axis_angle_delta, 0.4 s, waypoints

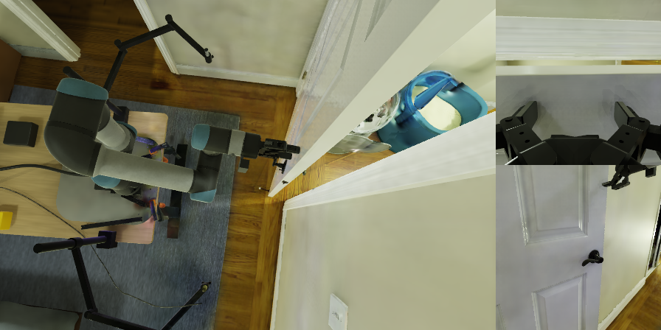R 691 53 482, 99 -10 -10, -10 1 -99, 85. Camera 564 -143 1323, -1 18 -98, 100 5 0

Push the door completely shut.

position: 2.5 -0.9 0.0; rotation: -0.11 -0.93 0.36 1.9; gripper: 8.5
